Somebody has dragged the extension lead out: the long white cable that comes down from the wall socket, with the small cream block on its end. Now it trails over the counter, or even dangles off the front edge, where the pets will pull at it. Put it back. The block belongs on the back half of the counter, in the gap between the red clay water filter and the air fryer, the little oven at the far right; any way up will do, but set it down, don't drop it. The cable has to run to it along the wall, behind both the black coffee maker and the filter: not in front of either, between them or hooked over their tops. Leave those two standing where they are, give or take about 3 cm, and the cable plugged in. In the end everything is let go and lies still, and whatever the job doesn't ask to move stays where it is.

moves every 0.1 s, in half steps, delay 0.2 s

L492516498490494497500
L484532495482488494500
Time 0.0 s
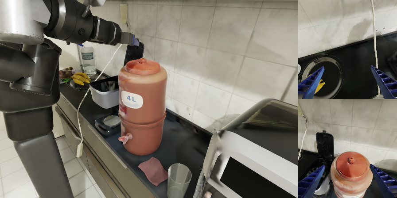C530 R483527384550528582586497449104e382506317 L398558515574558535543500410103e287531469

L477546491473482494500
L476552490470480492500
L474556489468478491500
L474556489468478491500
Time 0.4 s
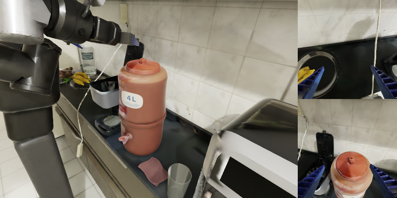C530 R483527384550528582586497449104e382506317 L394565515573559534551485415103e285532466

L475556488468478491500
L475556488468478491500
L476556486467478493500
L474554485467478493500
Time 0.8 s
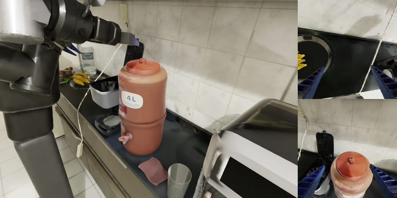C530 R483527384550528582586497449104e382506317 L389575513572561532562464430103e283534459

L475554483470478492500
L475554483470476492500
L475554483470476492500
L475552483470476492500
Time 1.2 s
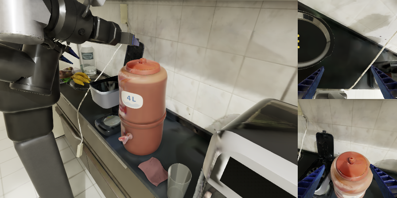C530 R483527384550528582586497449104e382506317 L384586510571564530569446451103e281534454

L476552481470476492495
L477552480470476492495
L477552480470476492494
L476552477470476492500
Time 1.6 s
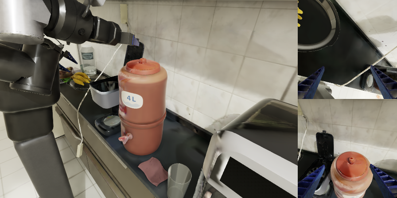C530 R483527384550528582586497449104e382506317 L380597507570566528571434477101e280534449

L476550477470474492495
L476550477470472492500
L477550475472472493495
L478550474472474493500
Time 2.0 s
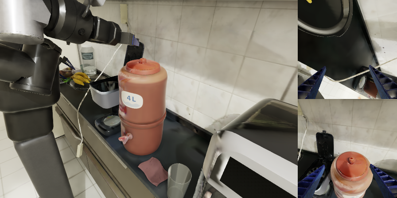C530 R483527384550528582586497449104e382506317 L375607503569567527569428504095e280534446

L479550469472474493500
L478550471472472493500
L478550471472472493495
L479548472473472494495
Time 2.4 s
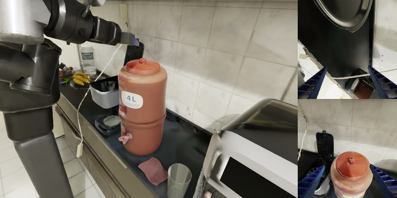C530 R483527384550528582586497449104e382506317 L371617497568569526561427532091e280534444

L479548472472472496494
L480550467472474496500
L480550467472472496495e497510501
L481548468472472493500
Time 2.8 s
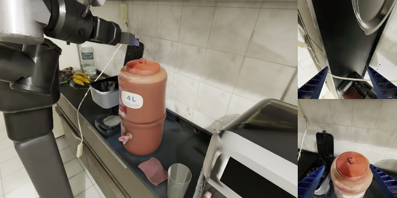C530 R483527384550528582586497449104e382506317 L367626491566571526549434556085e279534443

L486546469473472494495
L485548470475470495500e501504526
L485550466474472497500
L484550468472472496500
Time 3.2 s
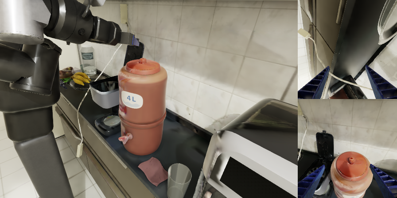C530 R483527384550528582586497449104e382506317 L364636485564573526532445577079e279537444

L487550467472472496495
L488550470474470497495
L492552470474472497494
L494552471474472497500
